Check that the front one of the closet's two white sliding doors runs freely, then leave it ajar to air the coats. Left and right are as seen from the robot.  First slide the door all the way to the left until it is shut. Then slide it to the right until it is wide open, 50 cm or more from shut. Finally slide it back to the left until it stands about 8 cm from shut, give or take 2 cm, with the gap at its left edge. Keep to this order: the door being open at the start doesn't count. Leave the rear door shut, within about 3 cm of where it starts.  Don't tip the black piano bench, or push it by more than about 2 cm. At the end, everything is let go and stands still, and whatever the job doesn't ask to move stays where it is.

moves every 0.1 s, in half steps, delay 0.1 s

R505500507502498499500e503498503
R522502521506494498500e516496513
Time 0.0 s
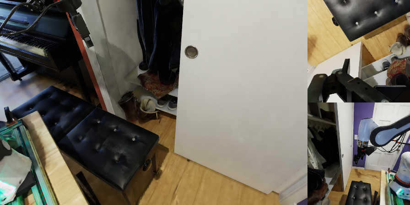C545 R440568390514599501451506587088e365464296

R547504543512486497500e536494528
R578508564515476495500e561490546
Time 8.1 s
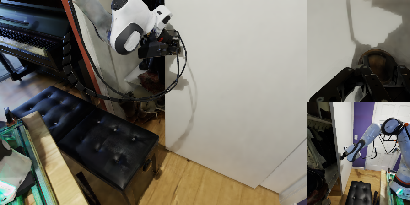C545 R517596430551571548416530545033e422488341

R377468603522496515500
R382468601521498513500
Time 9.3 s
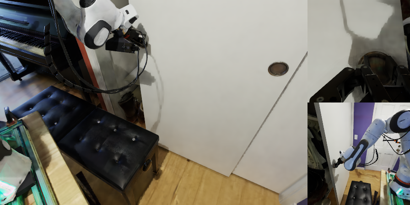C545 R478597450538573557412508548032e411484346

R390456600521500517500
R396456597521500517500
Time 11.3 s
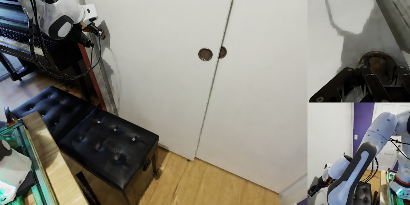C545 R420597482515572568415474546032e395487357

R474470566508502509500
R480470561509502507500
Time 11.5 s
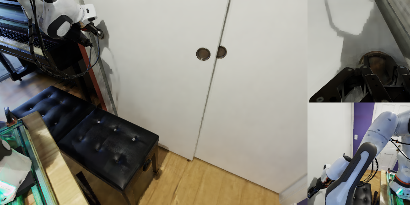C545 R418597483514572568415473546032e394487357

R480470561509500507500
R484470559509500507500
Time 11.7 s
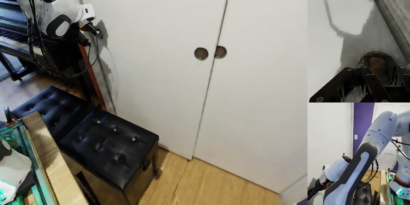C545 R416597484514572568415473546032e394488358

R486468558509502507500
R485468556509502507500
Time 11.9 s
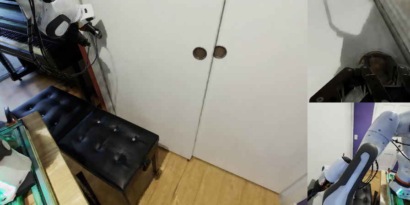C545 R415597484513572568416472546032e393488358

R482468560509500507500
R478466560509500507500
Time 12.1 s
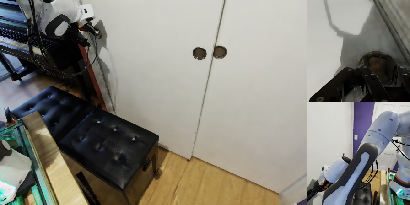C545 R415597484513572568416472546032e393488358

R478466560509500507500
R478466560509500507500
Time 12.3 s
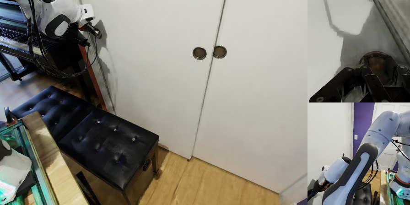C545 R415597484514572568416472546032e393488358

R476462556509500507500
R475460554509500507500
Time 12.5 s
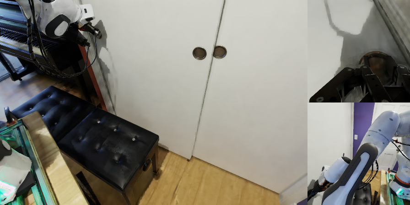C545 R415597484514572568416472546032e393488358

R476458552509500507500
R500500500500500500500
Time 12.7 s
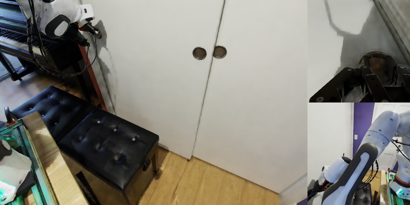C545 R415597484514572568416472547032e393488358

hold
R499500498
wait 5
R513488499504500498500
R526478500507498497500
R542468501507498495500
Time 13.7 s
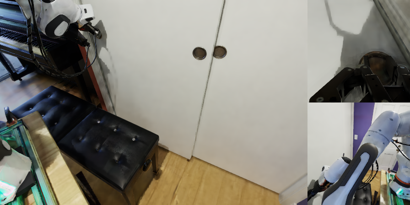C545 R415597484514571569416472546033e394488358

R557460501504500494500
R578464495503502492500
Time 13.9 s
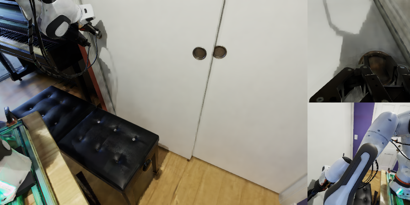C545 R415597484513571569415472545033e395488358

R596464485502504488500
R621464472502504484500
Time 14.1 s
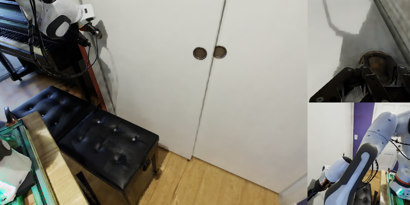C545 R416597483513571569415473545033e395488357

R643466462501504482500
R633466469501504482500
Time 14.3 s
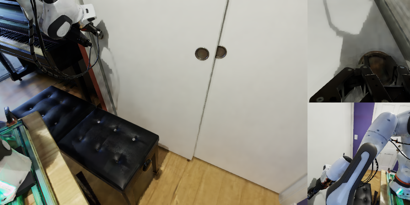C545 R420597482515572568414475545032e396487356

R641464463503504481500
R643464462502504480500
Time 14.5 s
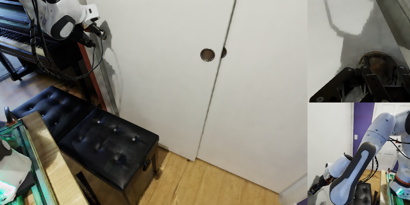C545 R426597478517572567414477546032e398486355

R632462467502502480500
R634460466501502478500
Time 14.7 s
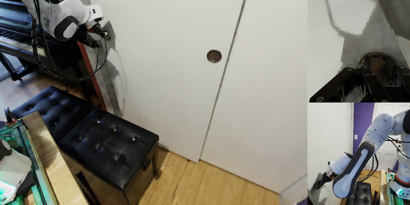C545 R432597475519572566414480547032e400485354

R635460464501500478500
R635458464500500476500
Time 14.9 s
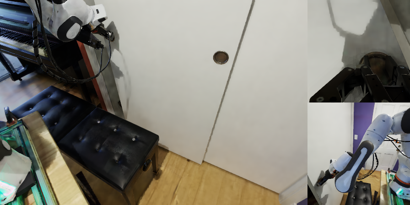C545 R438597472521573565413483547032e402485352

R638456462502500475500
R642456461502502473500
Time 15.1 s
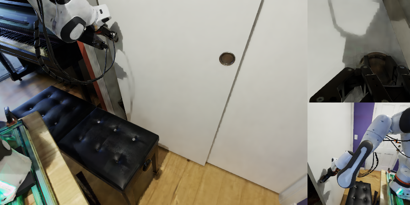C545 R444598469523573564412487547032e404484351

R640456461500502476500
R642454461500502474500
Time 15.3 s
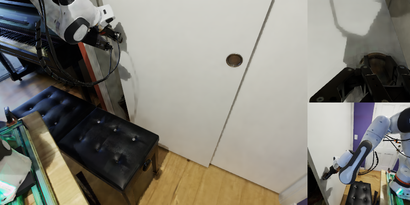C545 R450598465526573563412491547032e405484350

R642452461500500474500
R636450461500500476500
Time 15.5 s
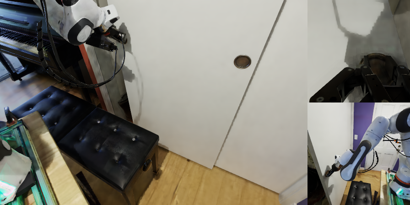C545 R457598461529573562412495547032e407484349

R636448461500500476500
R636448461499500477500
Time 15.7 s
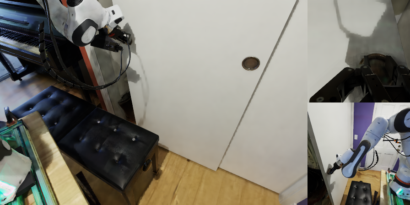C545 R464598458531573561412499547032e409484347

R633448464499500477500
R632450467499500477500
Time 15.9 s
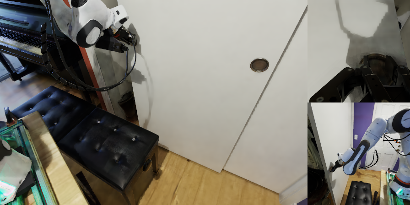C545 R471598454534573559412504546032e411484346

R632452467499500477500
R629454471498500479500
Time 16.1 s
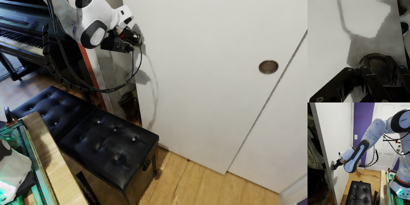C545 R477598451537572558412508546032e412484345

R632458472498500479500
R634462473496500480500
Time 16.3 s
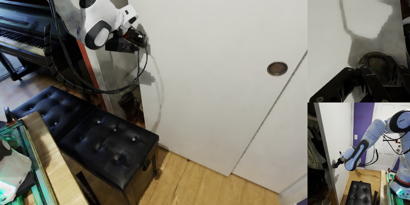C545 R484597447540572557412512546032e414484344

R631466476496500480500
R635470474497500482500
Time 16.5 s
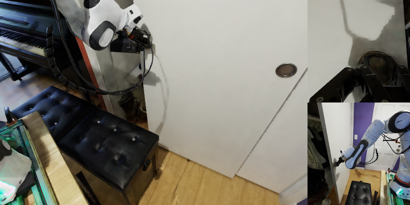C545 R490597444542572555413516546032e415484344

R636472476495500483500
R634474477495500483500
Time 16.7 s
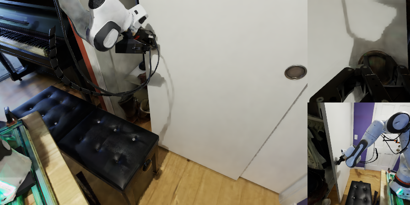C545 R496597441544572554413520545032e417485343

R634472477495502483500
R633472475495502483500
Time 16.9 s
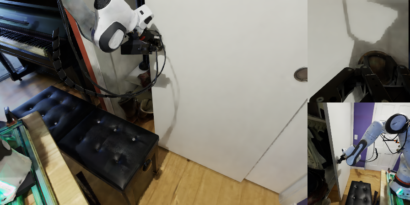C545 R503597437547572552414523545032e419486343

R629472477495500485500
R629472477494500485500
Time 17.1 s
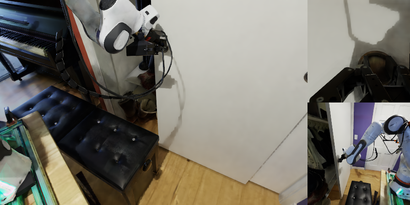C545 R510597434549572550415527545032e421487342

R630472479494500485500
R627474480494500485500
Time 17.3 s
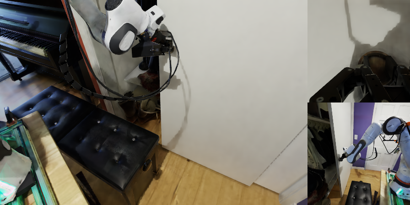C545 R516597430550572548416529545032e422488342

R603474492497500488500
R595474498500498489500
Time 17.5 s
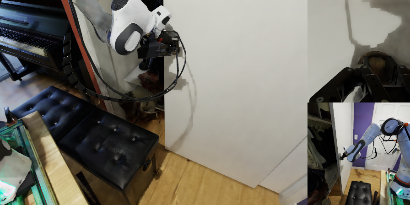C545 R522597427552572546417532545033e424489341

R583474506500498489500
R574476510501498491500
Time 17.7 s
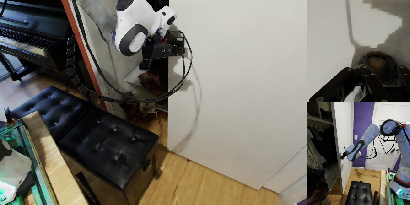C545 R526597425554571545417534544033e426490341

R566476513501498493500
R561476515501498493500
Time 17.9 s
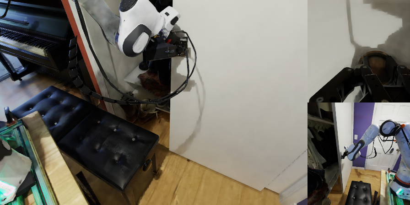C545 R529597423554571544417536544033e427490340

R553476521502498495500
R551476522502498495500
